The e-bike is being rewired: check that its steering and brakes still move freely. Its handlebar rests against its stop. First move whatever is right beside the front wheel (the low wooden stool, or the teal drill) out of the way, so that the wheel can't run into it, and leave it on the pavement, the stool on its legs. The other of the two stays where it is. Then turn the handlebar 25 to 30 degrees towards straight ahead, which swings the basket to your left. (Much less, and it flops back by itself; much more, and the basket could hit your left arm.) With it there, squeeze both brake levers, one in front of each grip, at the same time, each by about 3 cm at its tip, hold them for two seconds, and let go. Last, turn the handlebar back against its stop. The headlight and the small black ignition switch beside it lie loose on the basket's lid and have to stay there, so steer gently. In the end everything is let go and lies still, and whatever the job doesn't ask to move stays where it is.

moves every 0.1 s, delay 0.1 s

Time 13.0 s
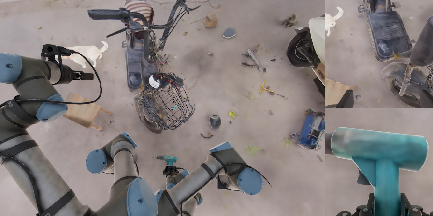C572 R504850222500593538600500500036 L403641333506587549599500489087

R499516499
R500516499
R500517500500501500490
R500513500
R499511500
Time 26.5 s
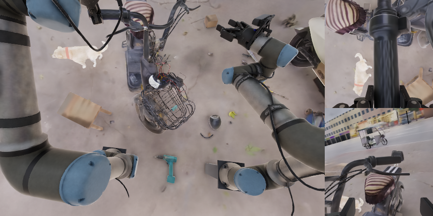C572 R561632399436513576576523561087 L436594367477588541524546414036

L500500500500500500464
L500500500
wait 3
L498500501
L496500503500501500490
L492501505500503499490
L489501507500504498490
L487501509500505498490
L486502509499505498490
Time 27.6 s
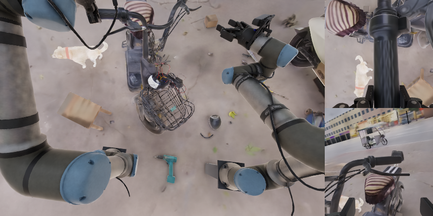C572 R561632399436513576576523561087 L433594368481589541522545413036

L486502510500506498490
L488501508500505498490
L489502509500505498490
L488502510499505498490
L486502511499506498490
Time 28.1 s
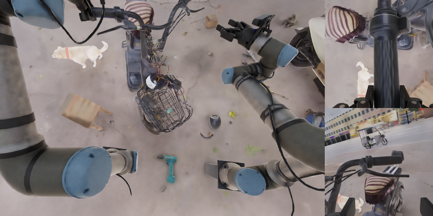C572 R561632399436513576576523561087 L428595372487590542516544411036

L486502511499506498490
L488502510500505498490
L489502510500505498490
L488503511500505498490
L487503512499506498490
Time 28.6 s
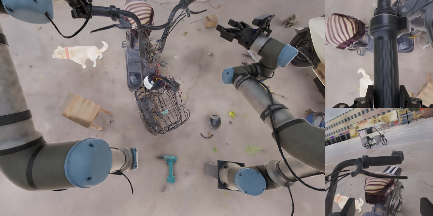C572 R561632399436513576576523561087 L423596376494591542509542410036

L487503512499506498490
L489503511499505498490
L490503510500505498490
L491503510500504498490
L491503510500504498490
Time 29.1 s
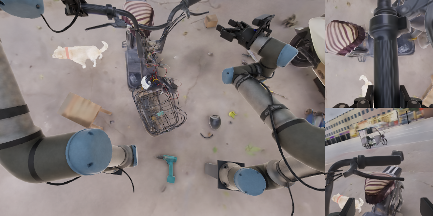C572 R561632399436513576576523561087 L418598381501591541503541409036

L492502509499504498490
L493502508499504499490
L493502508499503499490
L495501505
L496501505500502499490
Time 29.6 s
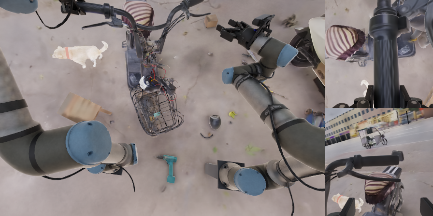C572 R561632399436513576576523561087 L415599384506591540498540408036

L496501505
L495502506500503499490
L496501505
L496501505
L497501504500501500490
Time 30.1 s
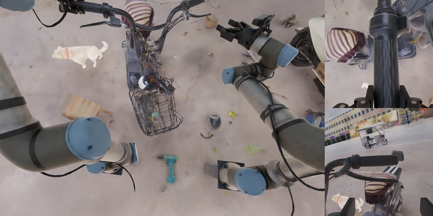C572 R561632399436513576576523561087 L413599386508591540496540408036

L496501505500502499490
L497501504
L497501504
L498501503
L497501504500501500490
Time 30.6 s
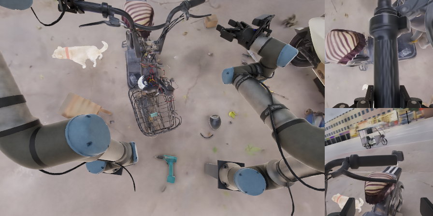C572 R561632399436513576576523561087 L412600387510591539495540408036

L497501503
L497501504500502499490
L498501503
L498501503
L498500503
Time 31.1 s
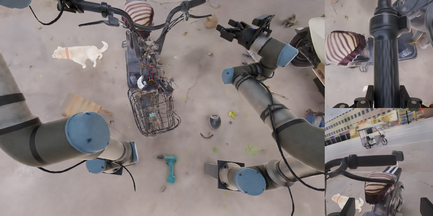C572 R561632399436513576576523561087 L412600388512591539493540409036

L498501503500501500490
L497501504
L498501503
L498500502
hold
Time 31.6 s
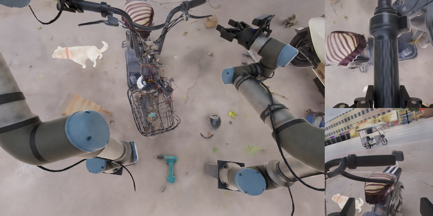C572 R561632399436513576576523561087 L411600389512591539492540409036

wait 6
L499500501500501500522
L499500501500501500522
L499500501500500500522
L500501501500500500514
hold
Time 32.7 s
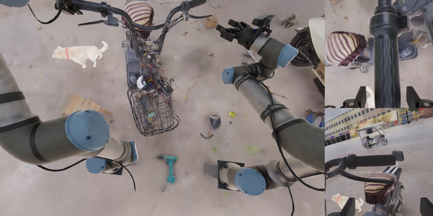C572 R561632399436513576576523561087 L411600389512591539492540409057

hold
hold
hold
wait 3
R499500501500500500486 L499494497
R498500502500499500486 L498489495
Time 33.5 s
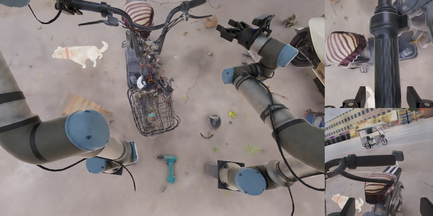C572 R561632399436513576576523561087 L411600389512591539491540409058

R497500503500499500486 L497484494
R497500503 L497484494
R498500503 L497484494
R497500503 L497484494
R496500502 L497486495
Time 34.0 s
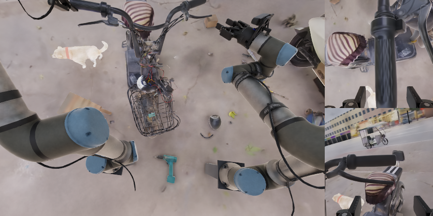C572 R561632400435513575576523561073 L410594387512591538491540409058

R496500503500500500485 L499491491499499501488
R496500503500500500485 L501497487498498502488
R495500504500500500485 L503500483498497503489
R495500504 L504499483498497503500
R496500503 L502499488499498502500
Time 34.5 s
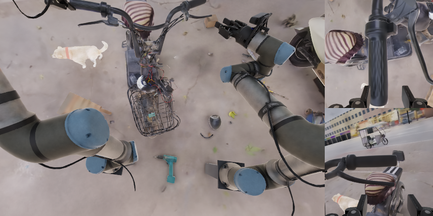C572 R559632401435513575576523561058 L410592382509593536493537407046

R497500503500500500486 L502501489498499503485
R496500503500499500486 L503503487498499503485
R495500504500499500486 L505505484497498504486
R495501504 L504505484498497503500
R496501503 L504504486498497503500
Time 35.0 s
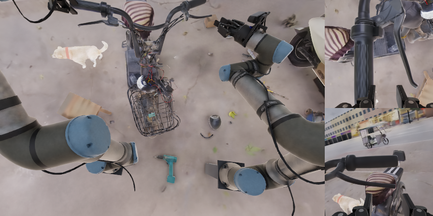C572 R558632403435513575575523562044 L412593376504594533493533406031

R496500503500500500485 L503504486498498503484
R496499503500500500485 L504504485498498504484
R495500504500500500485 L504505484498498504486
R495501504 L504505485498497504500
R496500504 L504504486498498503500
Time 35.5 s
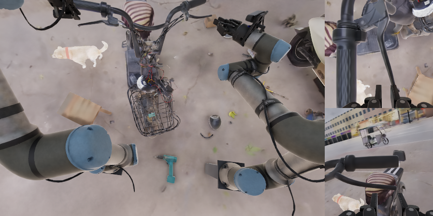C572 R556632404435513575575523562029 L414596369498596529495529405015

R496499504500500500485 L504505486497498503485
R495500504500499500485 L503507486497498503485
R494501504500499500485 L503509486497497504486
R495501504 L503509486497497504500
R496500504500500500486 L502510493498498503500
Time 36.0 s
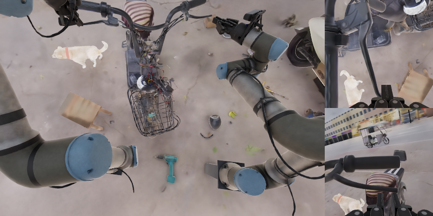C572 R554633406434513574575523562014 L416600363492597524497524403001

R496500503500500500486 L500512499
R496500502500500500486 L499514503
R496500502 L499514503
R497500503 L499514503
R497500503 L499514503
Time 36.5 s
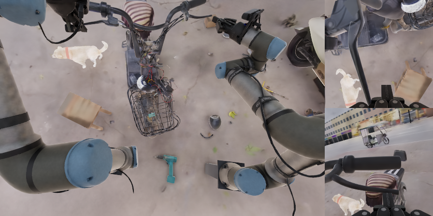C572 R553633407435513574575523562000 L416606363490597523498523403001

R497500503 L499514503
R497500502 L499509502
R495500504 L499504506
R493501506 L498500509
R491501508 L498500512
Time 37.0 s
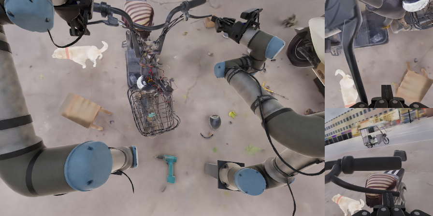C572 R552633409435513574575523562000 L416611365490597523498523403001

R492501508 L499499511
R495500506 L499499508
R496500506 L499499507
R496501506 L499499506
R495501507 L498499506
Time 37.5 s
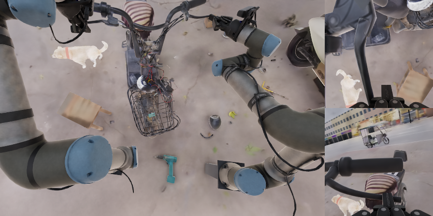C572 R549633412435513574575523562000 L415612369490597523498522403001

R495501506 L498499505
R495501505 L498499505
R496501505 L498499505
R496500505 L498499504
R496500504 L498499504
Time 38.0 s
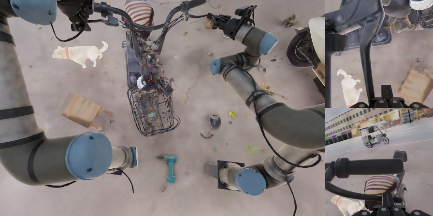C572 R548634415435513575575523562000 L415612371490597523498523403001

R496500504 L498499504
R497501503 L499498503
R497500503 L499498502
R497500502 L499498502
R497500502 L499499502
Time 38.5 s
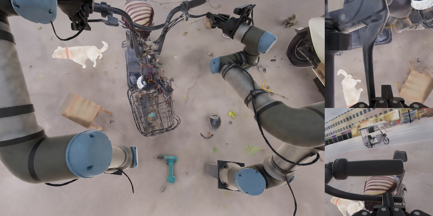C572 R547634416435513575575523562000 L415612372490597523498523403001

R497500502 L499499502
R497500502 L499499502
R497500503 L499499502
R497501503 L499499502
R497501503
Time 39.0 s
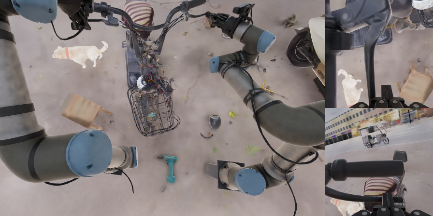C572 R546634417435513575575523562000 L415612373490597523498523403001

R498500502
R498500502 L500500501
R497500502 L500500502
R497500502
R498500501
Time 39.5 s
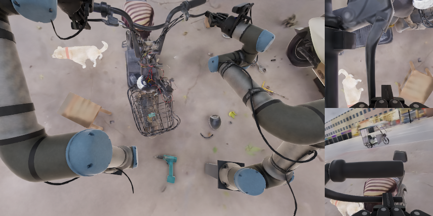C572 R546634418435513575575523562000 L414612373490597523498523403001

hold
hold
hold
L500500499
L500500498
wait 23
R503500495 L501500498
R506500490 L502500497
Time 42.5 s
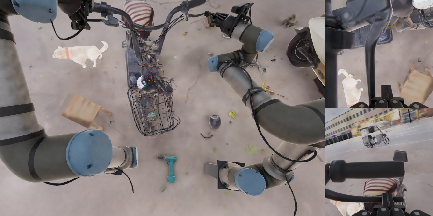C572 R545634418434513574575523562000 L414612373490597523498523403001

R508500485501500501500 L502500496501499500500
R509499485 L503500496
R508499489 L502500496
R508499491 L503499492
R509498491 L503498488
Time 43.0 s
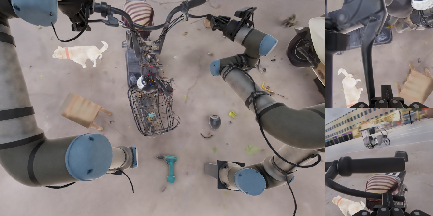C572 R548634413434512574575523562000 L415612371490597524499524403001

R511497489 L503498485
R511497490 L503498485
R509495492500500500522 L502493489500500501516
R507494493500500500522 L502487494500500501516
R507492494500500500522 L502483497500500500514
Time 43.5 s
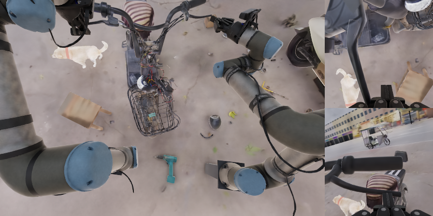C572 R551633409434512574575523563006 L416610365490597524498524403008

R507493494500500500509 L502484498
R507492494 L502484498
R506493494 L501487499
R506493494500500499522 L500488503501501499516
R506493494500500499522 L498489508502502498516
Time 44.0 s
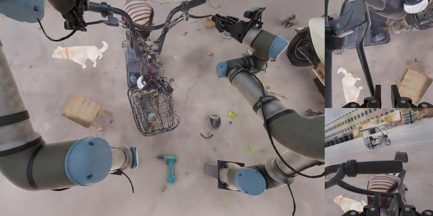C572 R553630407434512574574523563022 L417603364490597524498524403017

R507491493500500500522 L497488511503502497515
R508491493500501500509 L497488512503502497500
R508492493 L497489511502502497500
R507493494500501500522 L496491513502502496516
R506493495500500500522 L496493513503502496516
